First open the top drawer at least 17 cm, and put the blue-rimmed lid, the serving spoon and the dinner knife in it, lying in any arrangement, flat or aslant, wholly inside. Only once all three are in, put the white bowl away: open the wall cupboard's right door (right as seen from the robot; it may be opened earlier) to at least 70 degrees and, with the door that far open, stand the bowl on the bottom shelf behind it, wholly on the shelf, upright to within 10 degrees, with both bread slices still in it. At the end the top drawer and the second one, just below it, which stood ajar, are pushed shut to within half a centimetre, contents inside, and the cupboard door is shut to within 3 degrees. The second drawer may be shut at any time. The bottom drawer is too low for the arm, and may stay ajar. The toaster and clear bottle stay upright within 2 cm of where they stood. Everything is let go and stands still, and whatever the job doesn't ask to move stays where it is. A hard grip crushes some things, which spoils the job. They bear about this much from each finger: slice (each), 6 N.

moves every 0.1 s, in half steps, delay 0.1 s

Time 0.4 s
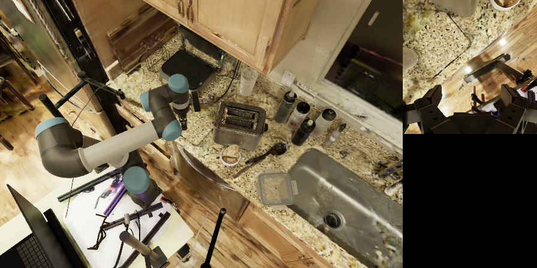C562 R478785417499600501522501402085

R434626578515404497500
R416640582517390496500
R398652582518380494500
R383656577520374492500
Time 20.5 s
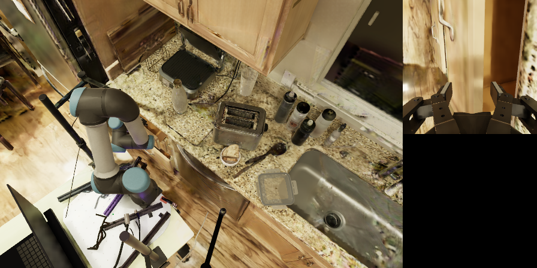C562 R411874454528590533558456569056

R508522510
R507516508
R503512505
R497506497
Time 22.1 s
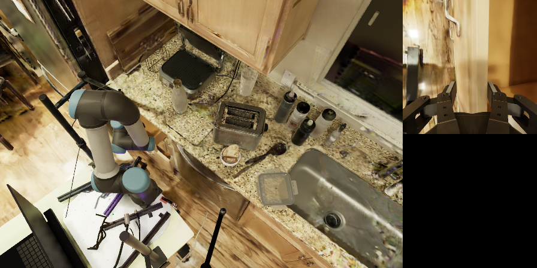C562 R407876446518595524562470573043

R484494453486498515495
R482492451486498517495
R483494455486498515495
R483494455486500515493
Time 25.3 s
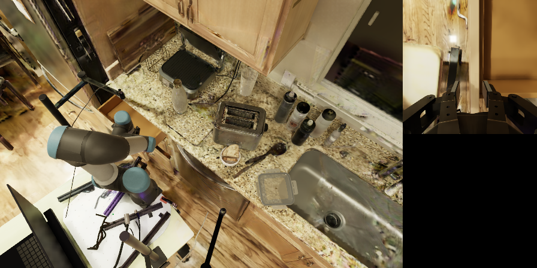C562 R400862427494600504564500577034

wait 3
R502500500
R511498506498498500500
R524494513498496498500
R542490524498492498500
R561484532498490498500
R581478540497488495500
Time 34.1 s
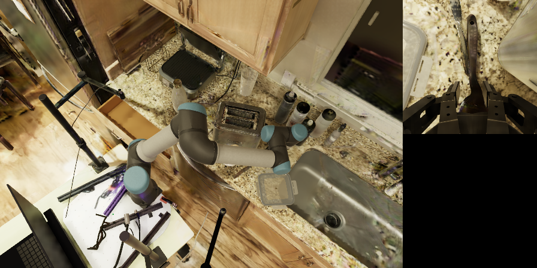C562 R592843402477597507462485591034

R485554503
R489542502
R489534502
R492526500
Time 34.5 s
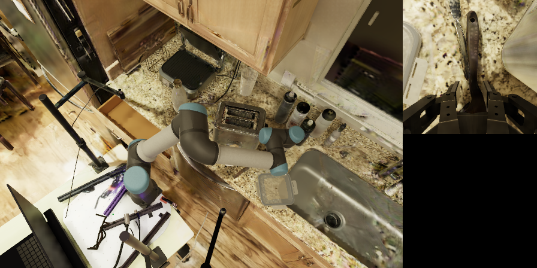C562 R591849402477597507462485591034

R494520501
R494518501
R494514501
R496512501
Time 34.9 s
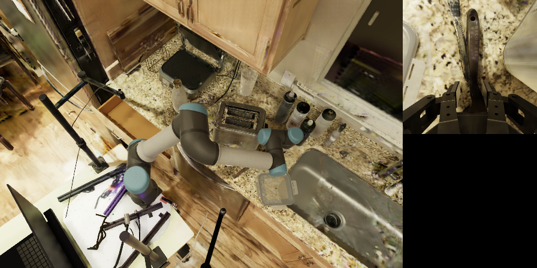C562 R590851402477597507462485591034

R496510501
R496508499
R496506499500502500466
R496506499500502500466
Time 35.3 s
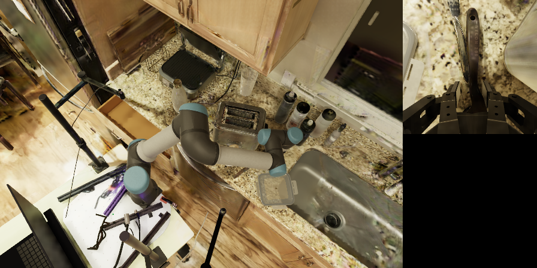C562 R590852402477597507462485591034

R496504499500502500466
hold
R498500500500502500475
R500498498500500500482
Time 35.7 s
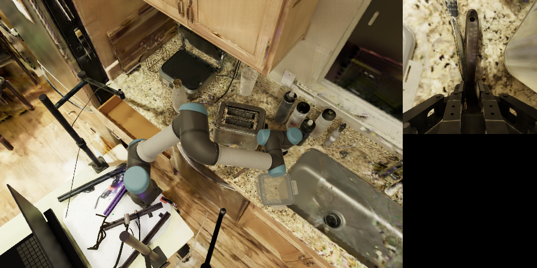C562 R590853402477597507463485592017

R500498498500500500482
R500498498500500500482
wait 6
R501486496
R501474494
R501472494
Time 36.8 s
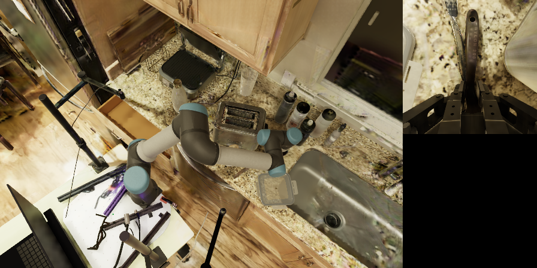C562 R589853402477597507463484592017

R506464491
R509458488
R508462490
R512458484
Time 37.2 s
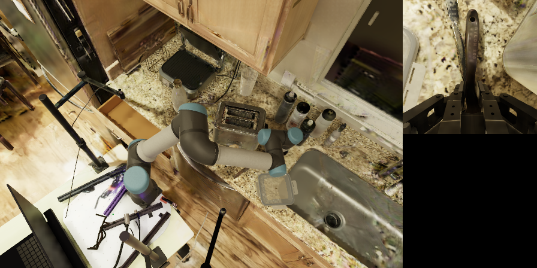C562 R589850401476597507464484592017

R512456482
R515452479
R516450475
R513456478
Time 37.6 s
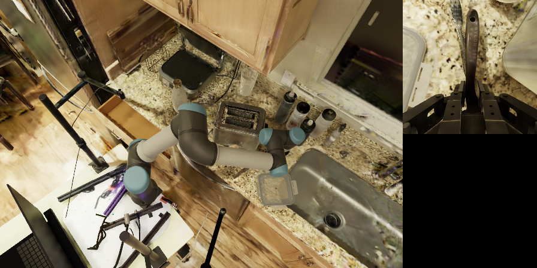C562 R590846399476597507464484592017

R512464484
R508474490
R508480493
R507484495
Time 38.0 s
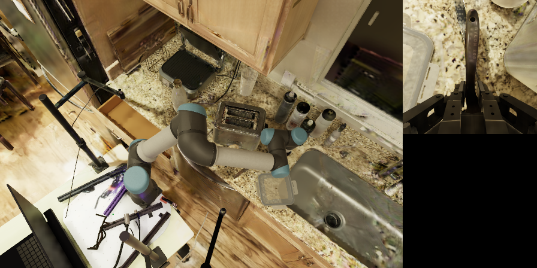C562 R591843397476597507464484592017

R507486497
R506488499
R504492499
R502496500
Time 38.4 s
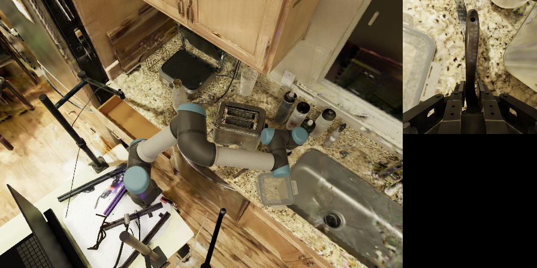C562 R591842397476597507463484592017

hold
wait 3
R494488499498500498490
R479452491495498493490
R455400482491496484490
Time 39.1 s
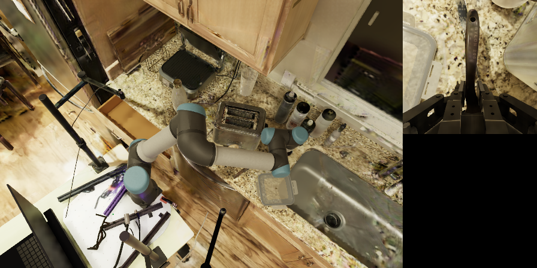C562 R592840397477597507463485592017

R422346473486492472490
R389302463482492463490
R360280455477490456490
R383328464481492465490
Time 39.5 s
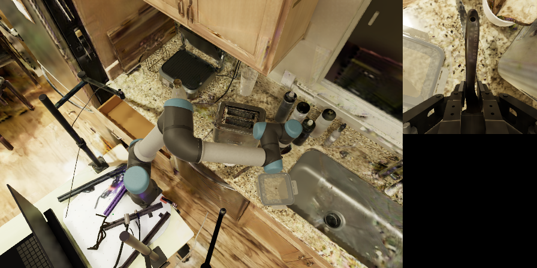C562 R584824394487599502460493591017

R369336463481494465490
R365354462481494465490
R367370464483496467490
R386398469486496472490
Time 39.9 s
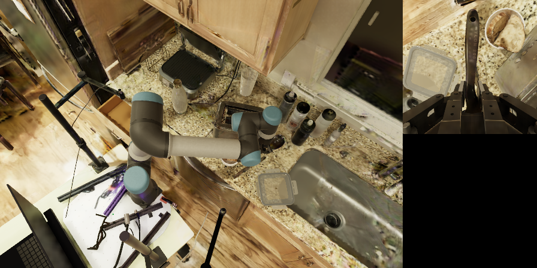C562 R569802389503600493458508590017

R418434480490498481490
R449464489494498489490
R472484496
R486496499
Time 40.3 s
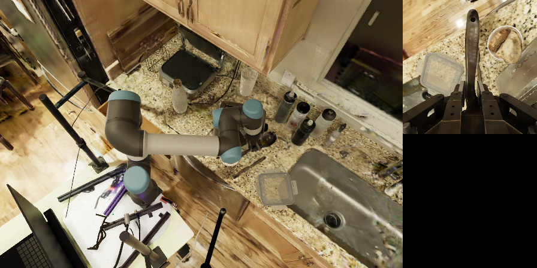C562 R558792385513598488458516589017

R494502501
R496504501
R498504502
R498504502
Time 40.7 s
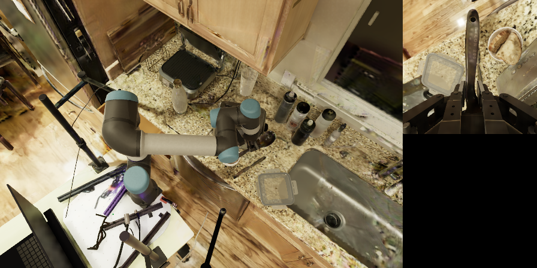C562 R557791385514598488458517589017

hold
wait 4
R494500511500496500490
R469502540496486499490
R429508581492468498490
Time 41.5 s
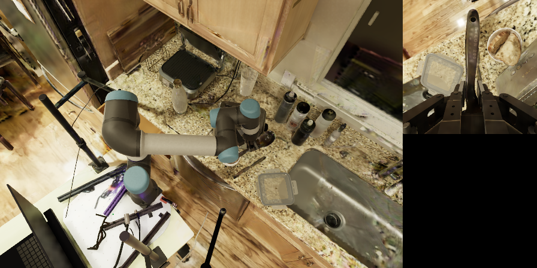C562 R556792386514598488457517589017

R378514625489450495490
R323522662485430493490
R347518634487440493490
R309526642485428493490
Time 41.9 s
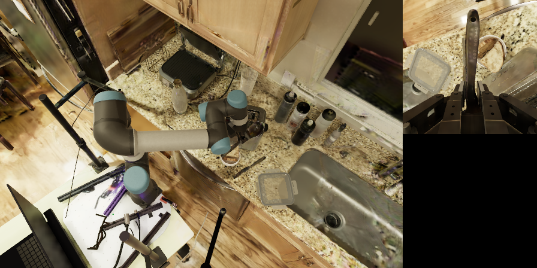C562 R544793399517598487442521579017

R272536640482416490490
R312530608486430491490
R276540604484418488490
R251550588483410486490
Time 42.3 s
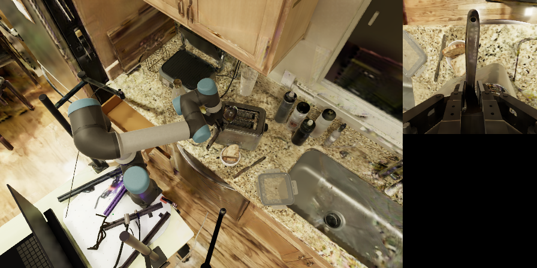C562 R521797416525596487422528556017

R297542564486428489490
R278552551485420486490
R274560530485418484490
R269566515485414484490
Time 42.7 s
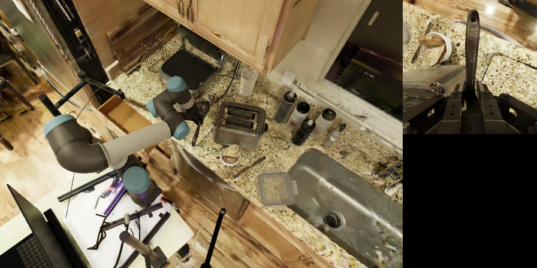C562 R494802425533594491410535526017

R281568499485416484490
R314562488487428485490
R362550484490444488490
R411534486493464492490
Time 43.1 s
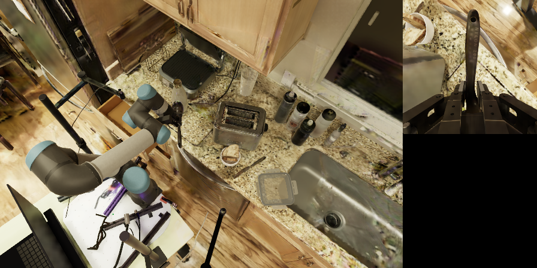C562 R468810426541591498409541492017

R449520491497478495490
R475510494498490498490
R488504497
R497502497
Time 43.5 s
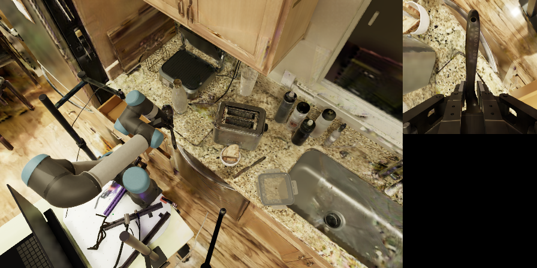C562 R460813425544590501412543481017

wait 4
R496504507500498500490
R489514524502492500490
R470530551504482501490
R445550580506472499490
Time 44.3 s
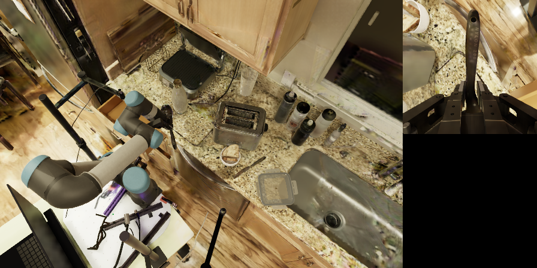C562 R459813425544590502412544479017

R417572607506462499490
R385592622508452500490
R351610629510444500490
R319624622512438503490
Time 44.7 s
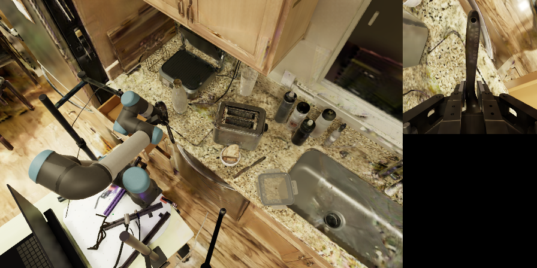C562 R450821437544589511416545468017

R294632606512436503490
R334604574510450502490
R324604553507450504490
R323602533507452504490
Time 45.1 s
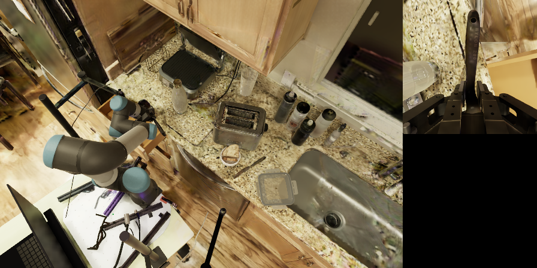C562 R429835450539589526426546451017

R316604517507450504490
R321600503507452504490
R344588492507458504490
R380566488505468503490
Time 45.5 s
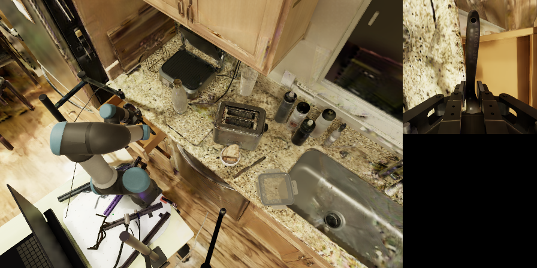C562 R408847453531588536437547439017

R421544489503480503490
R453528492502488502490
R475516494
R488510497
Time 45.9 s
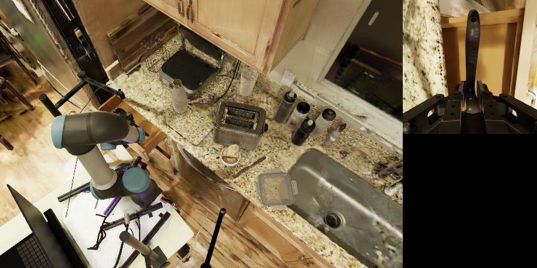C562 R397853452527588540443548433017

R494506499
R496504499
R498504500
hold
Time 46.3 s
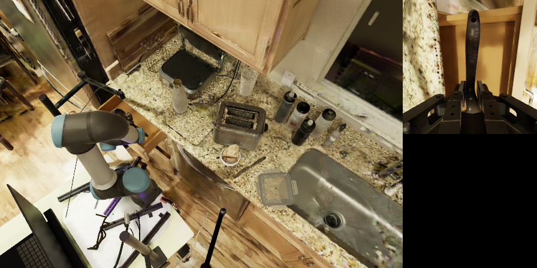C562 R396853452526588541444548433017

hold
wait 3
R499510506496502501490
R496540520483502504490
R492584535465506511490
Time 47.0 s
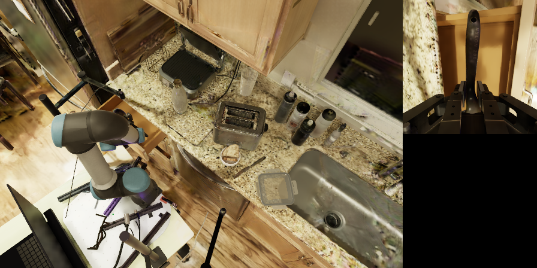C562 R396854452526588540443547432017

R491632549447508517490
R490672555431512524490
R491696551424516530490
R493700541421520532490
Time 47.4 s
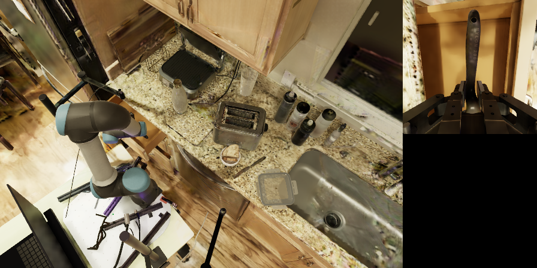C562 R395868457521595521439530426017

R495682530430522532490
R496642518443518524490
R498594510461514518490
R501556506477508511490
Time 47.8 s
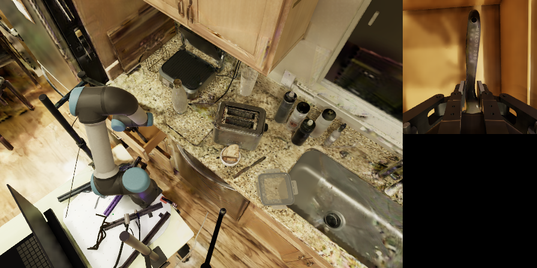C562 R394890461509599491432500427017

R501528504489506506490
R502514502495504503490
R502506502
hold
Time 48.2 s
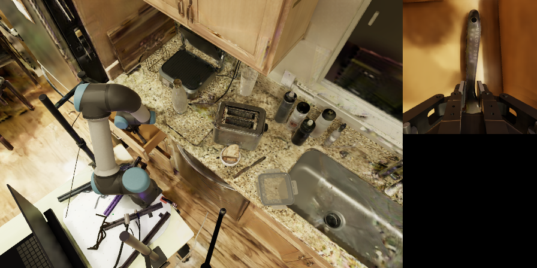C562 R393895461505599484430492429017

hold
hold
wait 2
R500498500500498500514
R500498500500498500511
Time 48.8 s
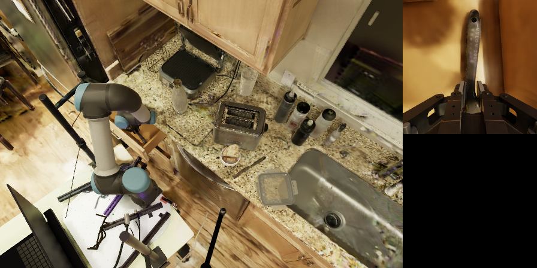C562 R394895462505599484429492430017

R500500500500498500511
R500500500500500500511
R500498500500500500510
hold
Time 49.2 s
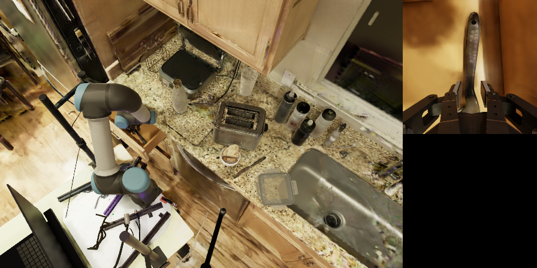C562 R394895461505599484430492429028

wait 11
R500490500505498497500
R500462498516494491500
R503420495532488485500
R503372486550484476500
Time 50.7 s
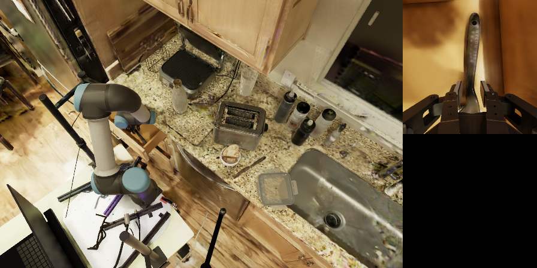C562 R394893462506599486430494429028

R506332473566482472500
R507304459577482468500
R510298447579482468500
R511314439574486473500
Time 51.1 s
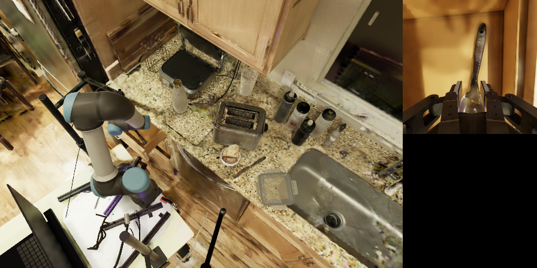C562 R395875459517598511436520426028

R510352445558490480500
R507400459539494488500
R504442472524496493500
R501470484513498497500
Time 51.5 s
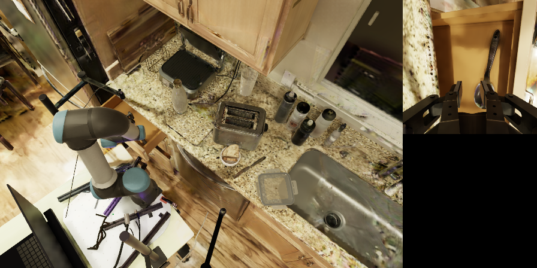C562 R396856454525590536442544431028

R500488492507498497500
R499496494
R499500496
hold
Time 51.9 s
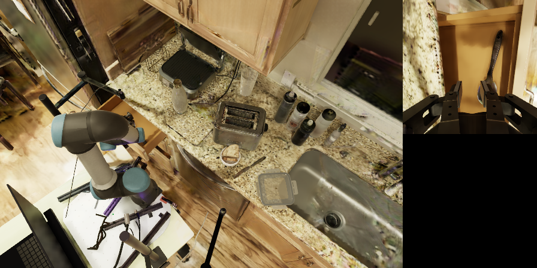C562 R396853452526588540443548433028

hold
hold
hold
hold
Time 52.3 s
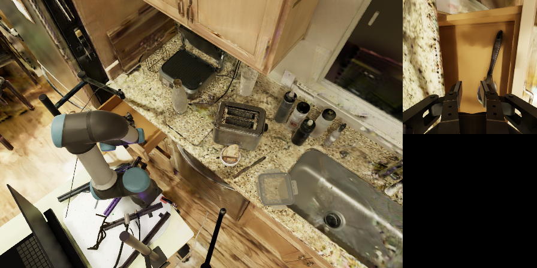C562 R396853452526587541444548433028

hold
R507500504498502502500
R526492510500510502500
R557482521502520502500
R597468534505532503500
R640454541509546504500
R683442543512558503500
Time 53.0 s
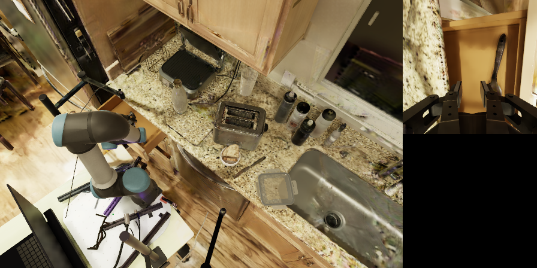C562 R402852453528588539439548437028

R724430535514570503500
R760420521516580503500
R711434510514564501500
R730426489514570501500
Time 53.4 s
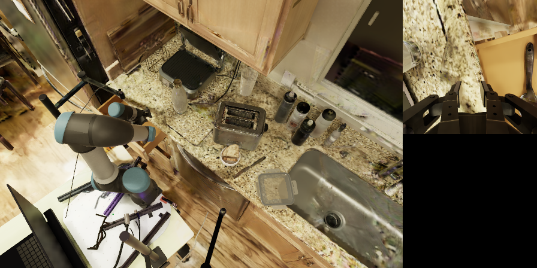C562 R426845458537586534424549457028

R747420465516576500500
R700434466513560499500
R726424441515570499500
R741416412515576497500
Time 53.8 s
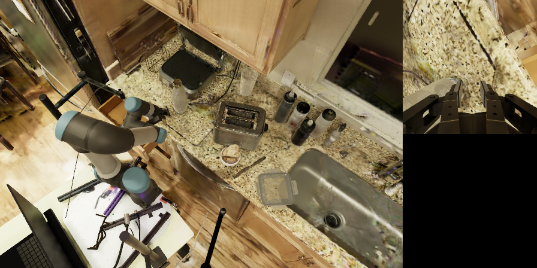C562 R453837455545585527415551483028

R693432422513562497500
R710422393515572497500
R714416365515576495500
R669432386513562495500
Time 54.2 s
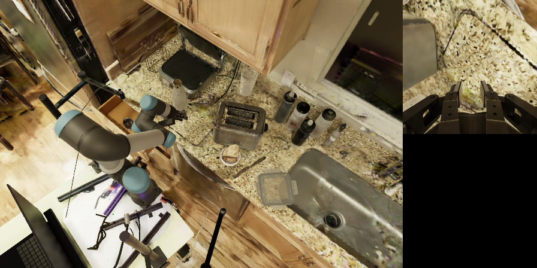C562 R478829446553583517415552510028

R675426358513568495500
R667422338514570493500
R666418315514574491500
R627434350510560492500
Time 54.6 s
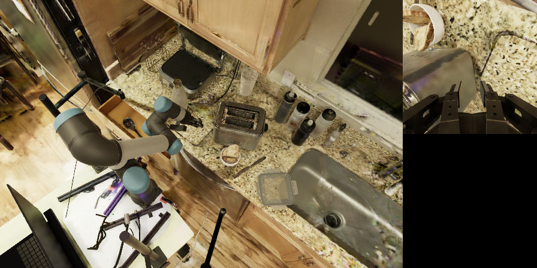C562 R500821429558582506423552536028

R612434346510558492500
R594438351508554492500
R582442352508552492500
R568448368508546493500
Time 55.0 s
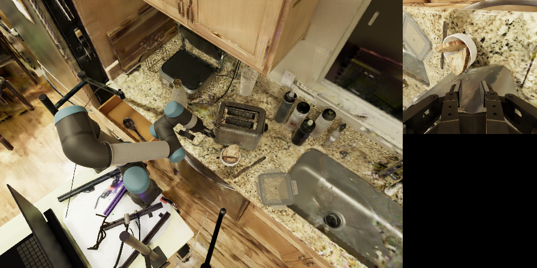C562 R514813410560580494436552556028

R550458396505536495500
R532470431503524497500
R519480459503514497500
R511486478500508498500
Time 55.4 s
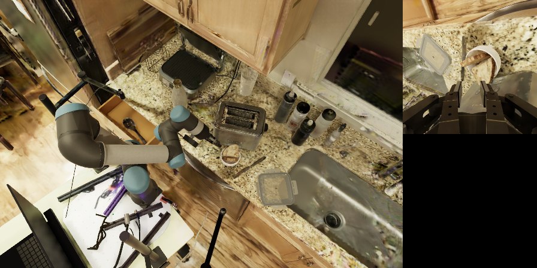C562 R521809397560579486447552567028

R506490489
R503492495
R503492497
R503494497
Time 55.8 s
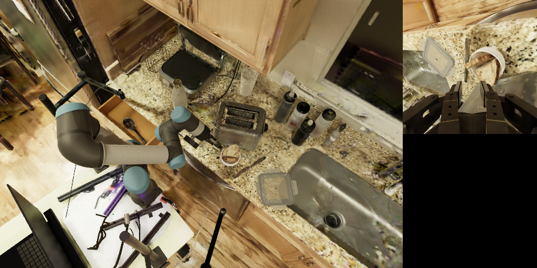C562 R522808395560579485448552568028

R502494498
hold
hold
hold
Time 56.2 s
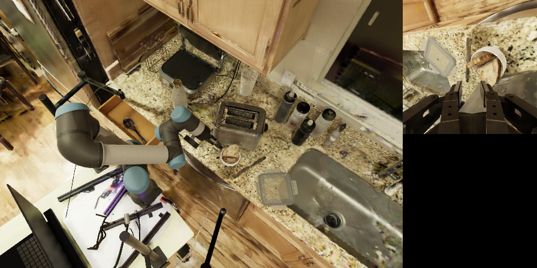C562 R522807395560578485449552568028

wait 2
R508504502502500502500
R532510505502500511500
R570522509505502524500
R612538510508506537500
R650556508512510550500
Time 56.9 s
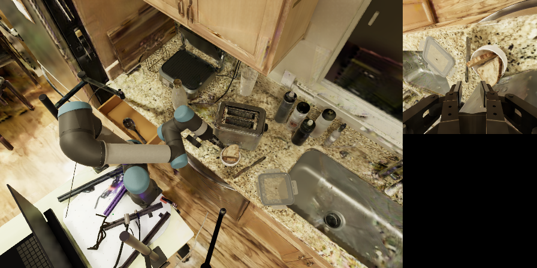C562 R525808396557581485447550569028

R680576503515514561500
R696596494520516568500
R698612482523520571500
R688622472525522571500
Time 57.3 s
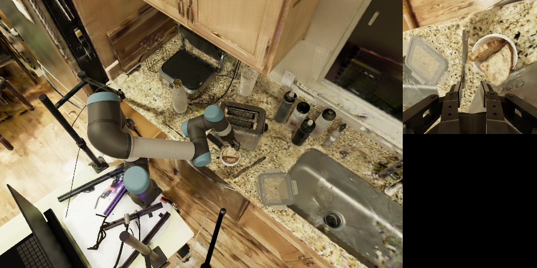C562 R545815396537592488441533574028

R667624465525522565500
R637612465522520556500
R601590471519516543500
R564562479512512527500
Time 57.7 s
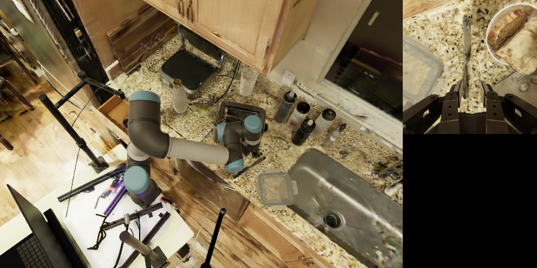C562 R566829393510599495442509581028

R536540487509506516500
R518524494504504509500
R507514497
R502510498
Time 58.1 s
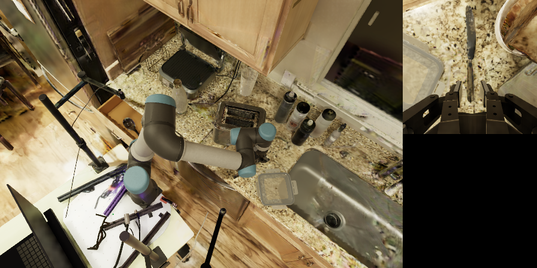C562 R572834391501600499445501583028

R500508500
R500506500
R500504500
hold
